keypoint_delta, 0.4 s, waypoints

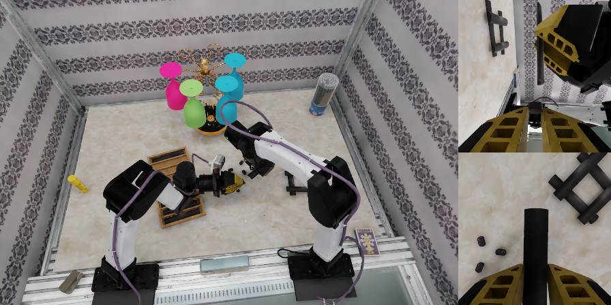R 112 810 448, 28 93 24, 67 -1 -74, 19. L 30 814 387, 100 3 3, 3 -100 4, 10. Camera 933, 0 85 53, 100 0 0

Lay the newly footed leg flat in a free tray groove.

R496496495541492483509492506 L509495503500503500501490502
